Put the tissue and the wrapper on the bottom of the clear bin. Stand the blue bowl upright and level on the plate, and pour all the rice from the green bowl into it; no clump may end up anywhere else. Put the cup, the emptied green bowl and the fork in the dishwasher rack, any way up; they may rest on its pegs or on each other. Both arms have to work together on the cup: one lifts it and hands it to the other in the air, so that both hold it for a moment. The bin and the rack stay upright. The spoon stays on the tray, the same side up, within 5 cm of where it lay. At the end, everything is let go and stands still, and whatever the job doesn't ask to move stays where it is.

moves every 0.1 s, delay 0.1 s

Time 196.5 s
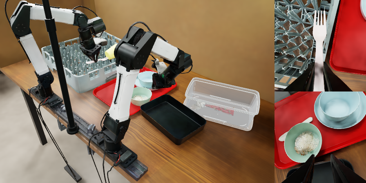C535 R521653476464581547590516541032 L442640521514597522579503439017

R494508506 L489486519500508498500
R497504503 L486488523499508499500
R498502504 L490489519499506498500
R498502504 L491490520499507499500
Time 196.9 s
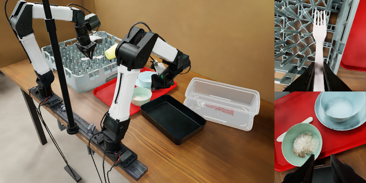C535 R520655477463581545589517542032 L434639529511598518578503437017

R498502503 L488490524499508499500
R499502502 L484490532499507500500
L483490534499508500500
L485490536499509500500
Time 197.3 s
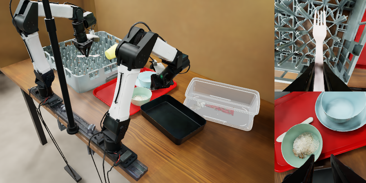C535 R519656478463582545589516543032 L427640538507599512576502436017

L486490537499509500500
L487491537499509500500
L488491538500508500500
L491503531499508500500
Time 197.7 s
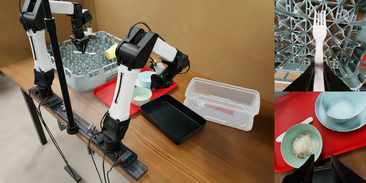C535 R519656478463582544589516543032 L420641550504600506574501432017

L495514524498508501500
L500522512498508502500
L503521508499507501500
L504517504501505501500
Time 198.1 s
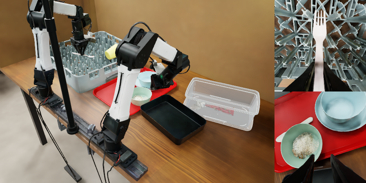C535 R519656478463582545589516543032 L417649557501600499569499428017

L502512499500504501500
L501511498500503502500
L502510500500503501500
L503511500
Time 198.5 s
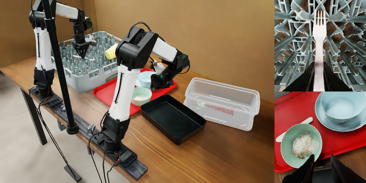C535 R519656478463582545589516543032 L417653556499600496567498426017

L503509499500502501500
L502507499
L503506500501502501500
L503507500
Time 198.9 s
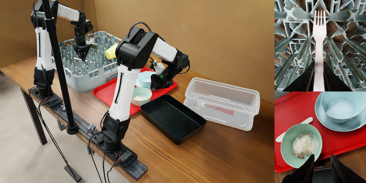C535 R519656478463582545589516543032 L417657556498600494567497426017

L502507500501502502500
L502504499501502501514
L502500500502502501507
L503498500503502500500
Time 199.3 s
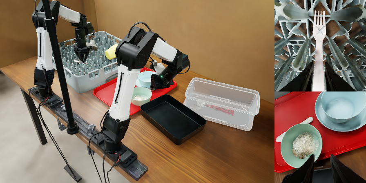C535 R519656478463582545589516543032 L417660556497600493566496425024

L503498500503502500500
L503498500
L503497500
L502496501
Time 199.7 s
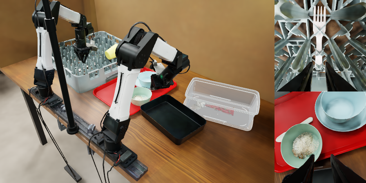C535 R519656478463582545589516543032 L416660556497600493566497425024

L502495501
L503495501
L503495501
L503495501
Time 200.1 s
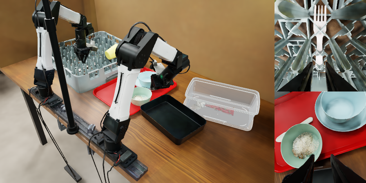C535 R519656478463582545589516543032 L416660556496600494566498425024

L502496501
L501497500
hold
hold
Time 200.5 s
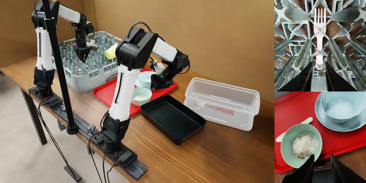C535 R519656478463582545589516543032 L417659557496600496565499424024

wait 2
R498503502 L501485503502499499500
R496506504 L503471506504499498500
R494509504 L505458511508499497500
R491514504 L505450512508499497500
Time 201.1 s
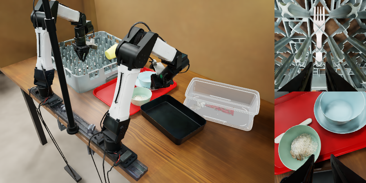C535 R519656480464581546589514545032 L417654557497600498565500424024

R490518503497501502500 L503449508506499498500
R488519499496502503500 L501457506504499498500
R487523497495502503500 L492464506505499499500
R486524497495502503500 L484470505505499499500
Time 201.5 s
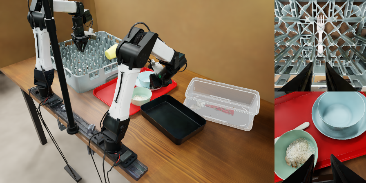C535 R518659484466581548589511545032 L417640557499600501565502424024

R486524496495501504500 L481474505505500500500
R487522493495501504500 L480477508505499499500
R489519493495502503500 L482482508505500499500
R490517492495502503500 L483485507505500499500
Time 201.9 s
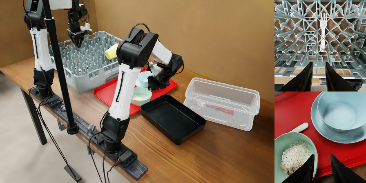C535 R517663487465581548589512545032 L412634557500600504565503424024

R490516492495501503500 L486486506504500499500
R491516491495501503500 L487489504503500500500
R491516491495501503500 L488491504503499500500
R491515490496501503500 L489491504
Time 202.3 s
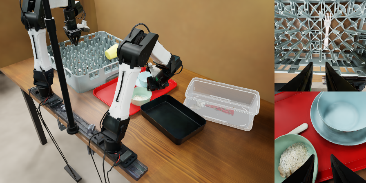C535 R516665488465581547589512544032 L409631558501600508565505424024

R491515490496501503500 L488492503
R491514490496501503500 L488493503502499500500
R492513490495501503500 L491494503
R492512489495501503500 L493495502
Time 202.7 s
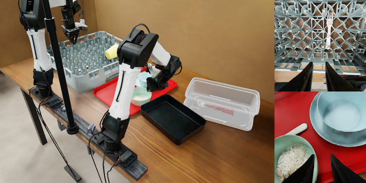C535 R515666488465581547589512544032 L407630558502599510565507424024

R493511489496501502495 L495497501
R493510489496501502495 L495499501
R493510489496501502492 L495499501
R495507492497500502492 L495499501
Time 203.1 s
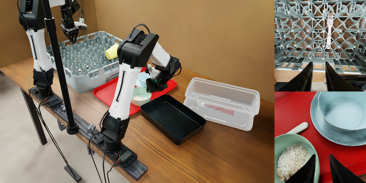C535 R514667487465581546589514544026 L406629558502599511564507424024

R497503495498500501492 L496499502
R498502497499500501492 L498499502
R498502497499500500492 L499499502
R499501498499500500493 L500499502
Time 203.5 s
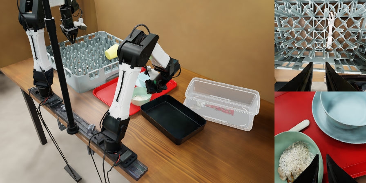C535 R513669486464582545589516543013 L405629558502599511565507425024

R500500499500500500494 L500499502
R501499500500500500495 L500499502
R501499500500500500495
R501499500500500500495
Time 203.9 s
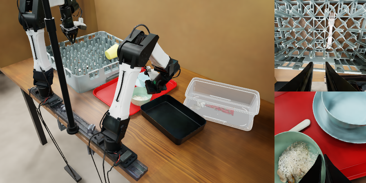C535 R513669486464582545589516543007 L405628559502599511565507425024

R501499500500500499495
R502499500500500499506
hold
hold
R502499501
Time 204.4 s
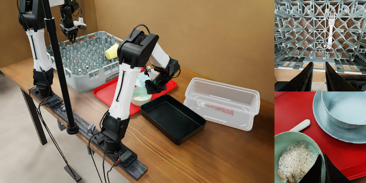C535 R513669486464582545589516543007 L405628559502599512565508425024

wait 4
R504478505503500497500
R507456509506500495500
R512435514508501493500
R518419522512501490500
R515433523512501491500
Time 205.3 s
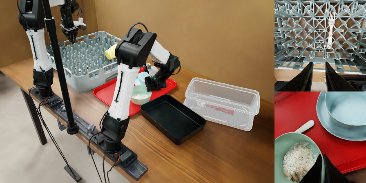C535 R514658485465583543589515542006 L405629559502599511565508425024

R517458525507502493500
R518480526501504496500
R523488532500506495500
R525493534499507494500
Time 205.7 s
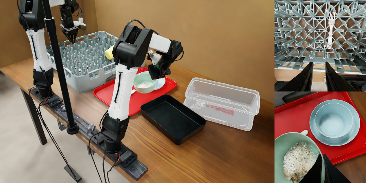C535 R520649492473584546591507540006 L405629559502599511565508425024

R526491534499508493500
R528488536500508492500
R529486537501509491500
R529487536501509491500
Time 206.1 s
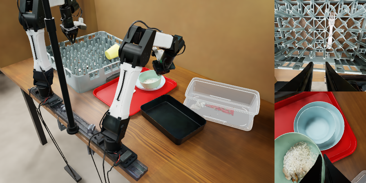C535 R529649501484588545594500534006 L405629559502599511565508425024

R529487536500509491500
R529487536500509490500
R529485536500509487500
R528484534500508484500
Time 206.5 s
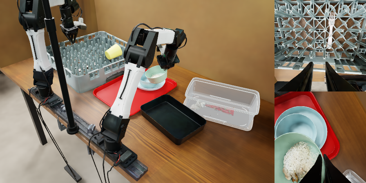C535 R538647511496590544596491527006 L405629559502599511565508425024

R521473527501507479500
R515465520501506475500
R508456512502505473500
R507446509504504471500
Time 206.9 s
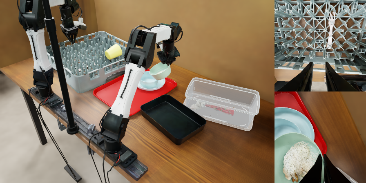C535 R541644517517590539593472525006 L405629559502599511565508425024

R505445503504503470500
R503448498502503470500
R501462497499503471500
R499475498496503472500
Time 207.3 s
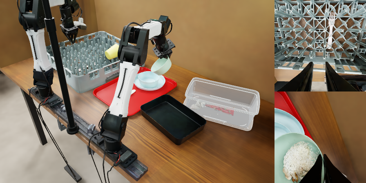C535 R540636520538584540584451524006 L405629559502599511565508425024

R497482498495503472500
R497481498495503472500
R495477497496503471500
R495474497497503471500
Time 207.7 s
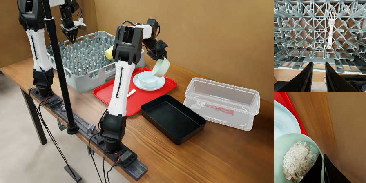C535 R537638521557575534569434530006 L405629559502599511565508425024

R494474497497503472500
R494474496497504474500
R494479496496504476500
R494486497496503477500
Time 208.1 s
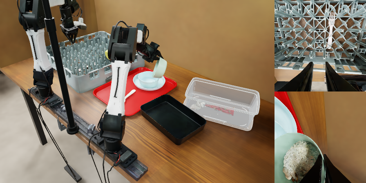C535 R533639522574561530551421535006 L405629559502599511565508425024

R494488497496503478500
R492490496495503479500
R491490497494503479500
R490492497494503479500
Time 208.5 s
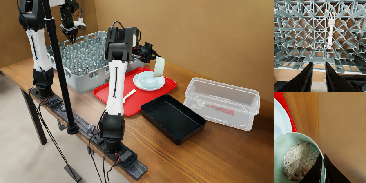C535 R529637524584545530534413536006 L405629559502599511565508425024

R489495497493504479500
R489500496491504479500
R493502494491504485500
R494502493490504486500
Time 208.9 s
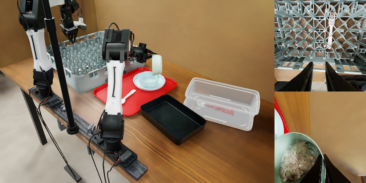C535 R525635525592528529515409539006 L405629559502599511565508425024

R494499495493504486500
R492501497493503486500
R490506496490502487500
R491508496489502488500
